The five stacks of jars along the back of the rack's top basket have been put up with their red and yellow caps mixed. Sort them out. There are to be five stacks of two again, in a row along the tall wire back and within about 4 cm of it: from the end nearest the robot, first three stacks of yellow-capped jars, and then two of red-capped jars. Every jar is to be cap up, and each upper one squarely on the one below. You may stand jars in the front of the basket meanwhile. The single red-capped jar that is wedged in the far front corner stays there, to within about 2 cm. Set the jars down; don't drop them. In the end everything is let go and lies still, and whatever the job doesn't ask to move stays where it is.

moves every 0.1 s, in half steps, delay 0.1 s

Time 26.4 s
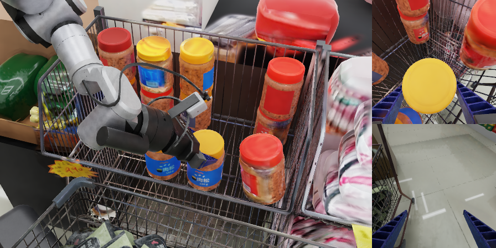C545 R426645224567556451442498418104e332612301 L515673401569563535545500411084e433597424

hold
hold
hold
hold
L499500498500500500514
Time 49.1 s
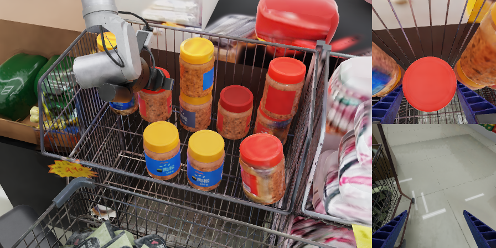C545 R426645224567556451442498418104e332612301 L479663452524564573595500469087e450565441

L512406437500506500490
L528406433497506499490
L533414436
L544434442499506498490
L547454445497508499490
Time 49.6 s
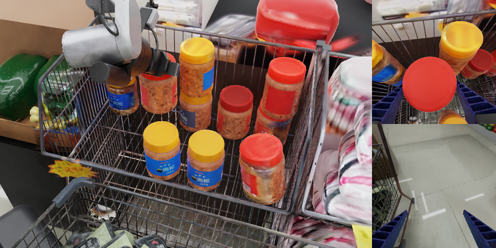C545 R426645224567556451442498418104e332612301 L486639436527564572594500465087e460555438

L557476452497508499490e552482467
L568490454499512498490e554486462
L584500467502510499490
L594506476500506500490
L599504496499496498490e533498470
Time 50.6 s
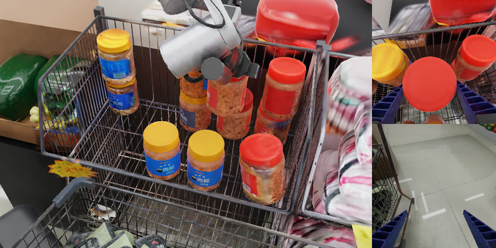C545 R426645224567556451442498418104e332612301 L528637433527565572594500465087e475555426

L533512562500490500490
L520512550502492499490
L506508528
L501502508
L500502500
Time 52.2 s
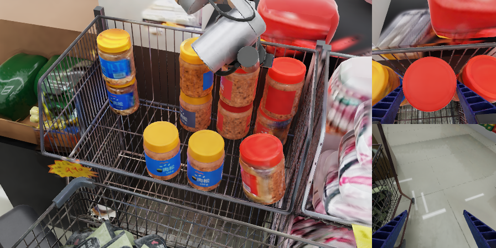C545 R426645224567556451442498418104e332612301 L535641444522564574596500472087e475559425

L500508500
L500506500
L500506500
L500506500
L500508500
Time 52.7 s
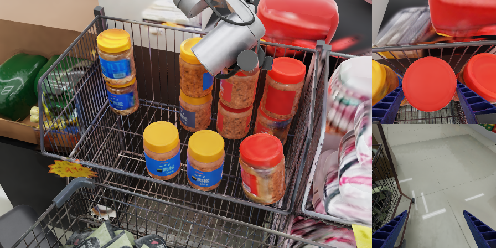C545 R426645224567556451442498418104e332612301 L535643444522564574596500472087e475560424

L500508500
L500508500
L500500500
L500500500
hold
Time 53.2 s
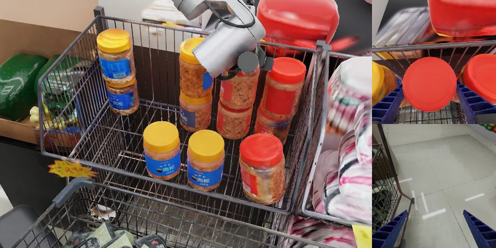C545 R426645224567556451442498418104e332612301 L535643445522564574596500472087e475561424

hold
hold
L500500500500500500514
L500498500502500499511
L493502481500504500508
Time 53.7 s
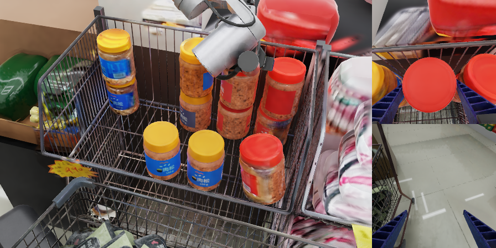C545 R426645224567556451442498418104e332612301 L535643445522564574596500472094e475561424

L486506465498508501500
L470508451496512501500
L457510444496516501500
L437518437497518503505
L421524434495520504505
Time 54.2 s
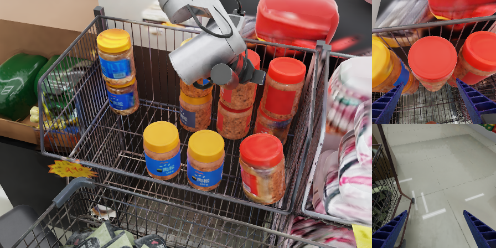C545 R426645224567556451442498418104e332612301 L528645434529566570593499463099e473560426

L408532435493520505500
L403534437495520504500
L402536435496520506500
L402536435494520507500
L403534433491522505500
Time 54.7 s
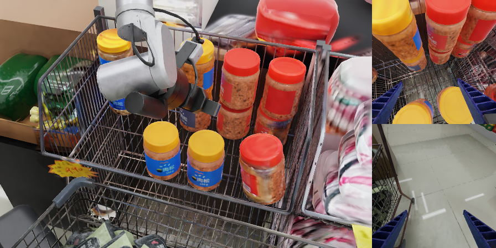C545 R426645224567556451442498418104e332612301 L503654415539570559584499446102e468567428

L401536433492522507500
L410534440494518507500
L419532446494516507500
L435526454495514504500
L447522463497512503500
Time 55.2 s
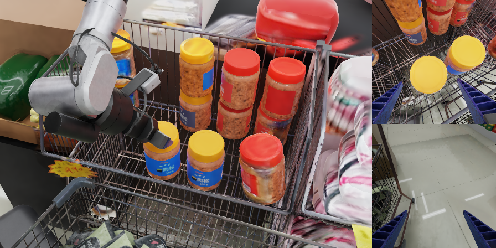C545 R426645224567556451442498418104e332612301 L483662402544575549575500433102e462579426

L473512480499506503500e498516488
L493504494e507500495
hold
hold
hold
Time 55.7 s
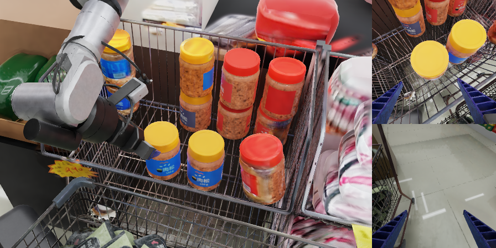C545 R426645224567556451442498418104e332612301 L478664398545576547572500431102e461583424

L508512510501504497500
L516524519502506495500
L524530534506508493500
L530530538506508493500
L530522538507508495500
L530512533505506496500
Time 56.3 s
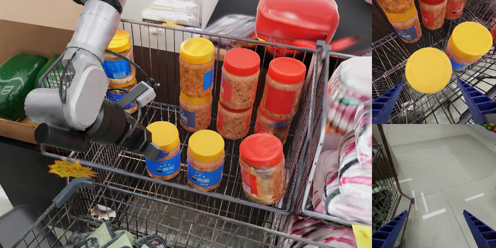C545 R426645224567556451442498418104e332612301 L483671404551573546568499426102e461581426

L521506522503504497500
L512502515
L505502509502502499470
L504500505502502499470
L501500502502500499483
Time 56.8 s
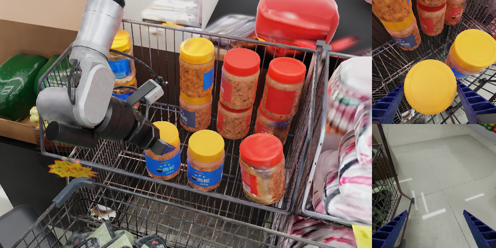C545 R426645224567556451442498418104e332612301 L488672408554571546565499424083e461579427

L501500502500500500490
L500500500500500500490
L500500500500500500490
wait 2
L499488503
L498476507501498502490
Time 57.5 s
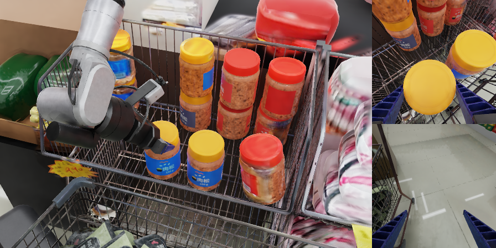C545 R426645224567556451442498418104e332612301 L487671408554571546565500424083e461578427

L498478527502490499490
L494486541501484497490
L487490565500476500490
L488488580500472500490
L485490598502468499490
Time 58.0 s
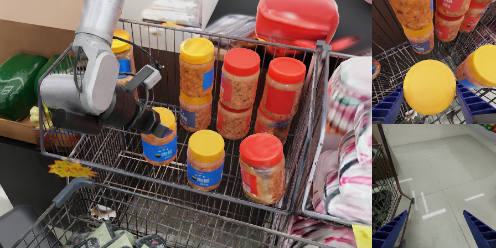C545 R426645224567556451442498418104e332612301 L484668421544571555577500437083e461571431

L481494611502464499490
L481496617502462499490
L485498615502464499490e480454527
L492502602502470499490e479468523
L494504590502474499490
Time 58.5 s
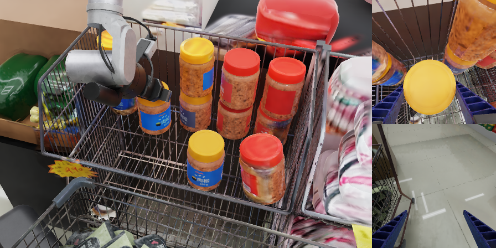C545 R426645224567556451442498418104e332612301 L479668449524571566594501465083e459561437

L505506567501480497490
L511506551502484499490
L510504526502492499490
L508498510
L504498499
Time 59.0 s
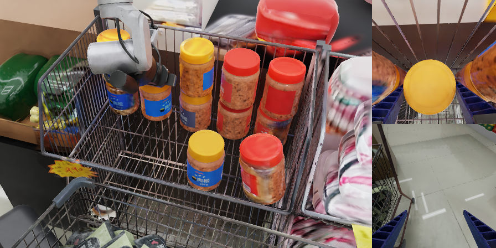C545 R426645224567556451442498418104e332612301 L480670460517571569597501476083e458558439

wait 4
L503504501
L502508499
L500512500
L498508501
L498506501
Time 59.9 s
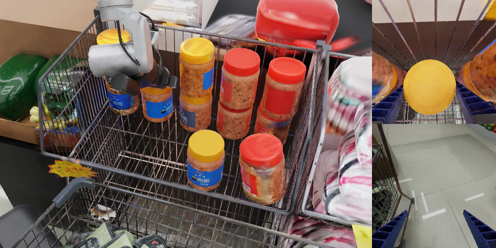C545 R426645224567556451442498418104e332612301 L480671459517571569597500476083e458560438

L498508501
L496508501
L498508501
L498510501
L500500500
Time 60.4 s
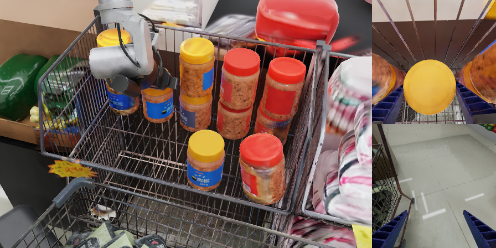C545 R426645224567556451442498418104e332612301 L481672460518570570597500476083e457561438

L500500500500500500490
hold
hold
hold
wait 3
L498500501500500500514
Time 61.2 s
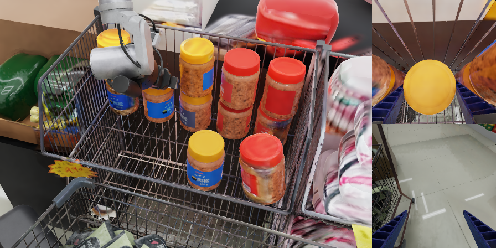C545 R426645224567556451442498418104e332612301 L481672460518570569597500476083e457561438

L498498501500500500509
L493498483
L491498465498502501500
L493498443496506501500
L496492435498508501500
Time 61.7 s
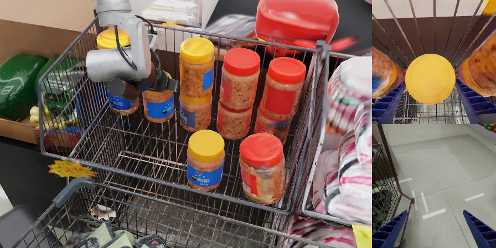C545 R426645224567556451442498418104e332612301 L479671454518570569597500474092e458563437

L510484415496512501512
L524478403494514502512
L540474394494518500506
L552468390494520500500e521524477
L553470387494518502500e523528470
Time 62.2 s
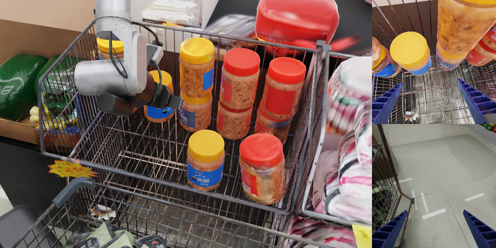C545 R426645224567556451442498418104e332612301 L486664431527572564592501460103e463567432

L556472386494516500500
L556480386494518500500
L552488385494520500500
L546500398494518502500
L542510409494514502500
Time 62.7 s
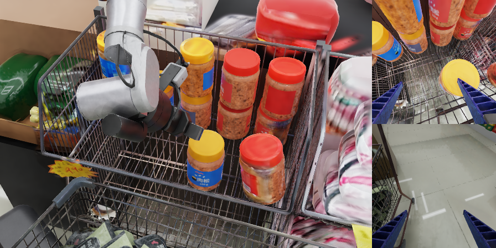C545 R426645224567556451442498418104e332612301 L500660402536575556584501446103e469576422

L533520429496510501500
L528524444496510501500e520514458
L514516471498506501500e517500476
L506502493
hold
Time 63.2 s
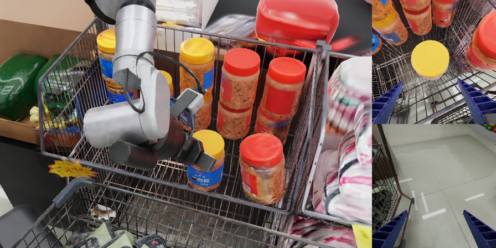C545 R426645224567556451442498418104e332612301 L505664390538576552580500440103e473580413

hold
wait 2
L508512510
L516524519
L526528533
L530530540
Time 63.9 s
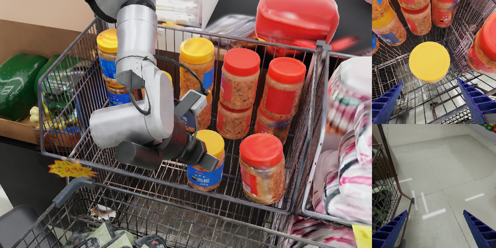C545 R426645224567556451442498418104e332612301 L508669393538577551580500440103e473580414

L529522540
L525514536
L518506525
L513502516
L507502508500500500469
